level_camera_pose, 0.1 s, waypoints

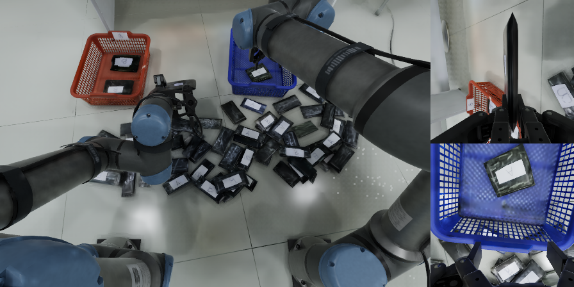R 192 590 568, 6 100 0, 100 -6 7, 81. L -164 567 442, -10 62 78, 9 79 -61, 12. Camera 753, 0 91 41, 100 0 0
R548648392506600500600494507081 L459642360490562578509579439012

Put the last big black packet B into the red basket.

R556646399502600499600498503080 L450642367490561579507579439000
